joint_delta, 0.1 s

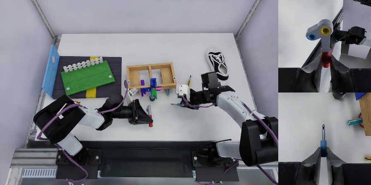R joints 10 74 40 -32 -43 -67, 238 -171 79, 17 72 -67, 99 -11 12, 11. L joints -44 92 21 48 35 -69, 158 -13 81, 15 -93 -34, -7 -36 93, 15. Camera -181 12 955, 48 2 -88, 1 -100 -2

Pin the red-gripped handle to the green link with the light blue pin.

R519530567470456427489 L498584503771534428485
